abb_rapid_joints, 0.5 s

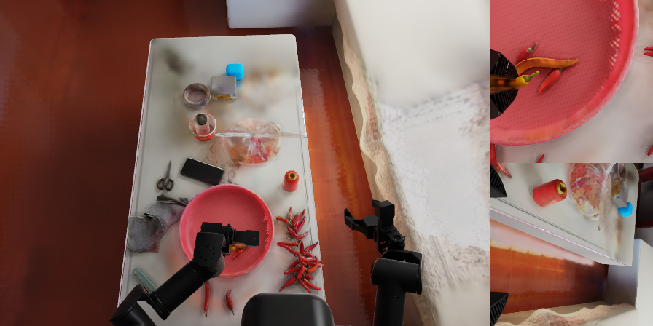R joints 7 -8 -16 -116 10 46 40, 480 -328 213, 79 23 -57, 27 -96 -1, 94. L joints -22 29 -53 -101 -53 43 -84, 371 125 96, 0 -7 -100, -99 12 -1, 8. Camera 68 58 1440, 43 -1 -90, -3 -100 -1
T_ROB_R: MoveAbsJ [7.4,-7.9,-16.4,-116.4,10.4,46.3,40.3], vmax, fine, tool0;
T_ROB_R: g_MoveTo 94.4;
T_ROB_L: MoveAbsJ [-22.0,29.3,-52.7,-100.6,-52.8,43.2,-83.9], vmax, fine, tool0;
T_ROB_L: g_MoveTo 8.5;

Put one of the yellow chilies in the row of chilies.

T_ROB_L: MoveAbsJ [-22.3,35.5,-55.2,-104.2,-50.8,28.7,-81.6], vmax, fine, tool0;
T_ROB_L: g_MoveTo 1.4;
